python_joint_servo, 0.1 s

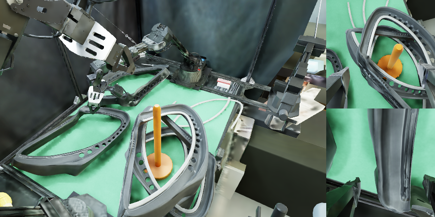R joints -24 42 -37 -10 76 -141, 269 54 88, 22 5 -97, -49 87 -7, 65. L joints -13 -29 -17 0 91 -1, -60 209 487, -16 -68 -72, -97 23 0, 74. Camera -335 523 723, 34 -65 -68, -89 -47 1
right.servo_j([-0.417, 0.726, -0.638, -0.174, 1.329, -2.468])
right.gripper.move(0.065)
left.servo_j([-0.232, -0.499, -0.298, 0.004, 1.587, -0.017])
left.gripper.move(0.074)

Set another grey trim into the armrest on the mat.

right.servo_j([-0.393, 0.581, -0.506, -0.162, 1.340, -2.471])
right.gripper.move(0.066)
left.gripper.move(0.075)
